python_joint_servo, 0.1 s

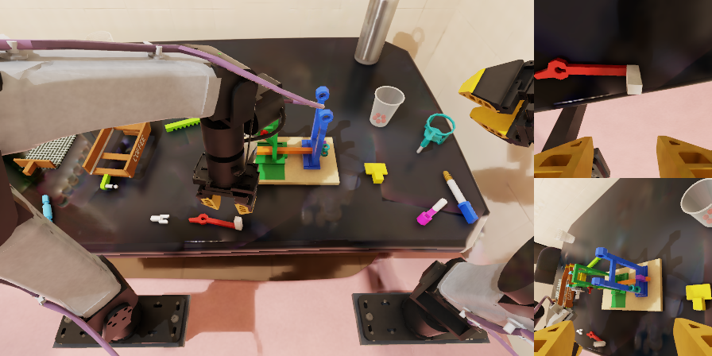R joints -47 68 65 -74 -63 -23, 246 -297 269, 72 53 -45, 7 -70 -71, 60. L joints -43 92 67 -72 4 -31, 172 74 100, -13 4 -99, -20 -98 -1, 35. Camera -81 11 547, 57 -1 -82, -1 -100 0
right.servo_j([-0.821, 1.192, 1.135, -1.297, -1.095, -0.399])
right.gripper.move(0.060)
left.servo_j([-0.751, 1.606, 1.161, -1.250, 0.065, -0.548])
left.gripper.move(0.035)

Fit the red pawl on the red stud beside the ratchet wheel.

right.servo_j([-0.920, 1.203, 1.009, -1.475, -1.216, -0.672])
right.gripper.move(0.061)
left.servo_j([-0.759, 1.656, 1.134, -1.140, 0.057, -0.520])
left.gripper.move(0.037)
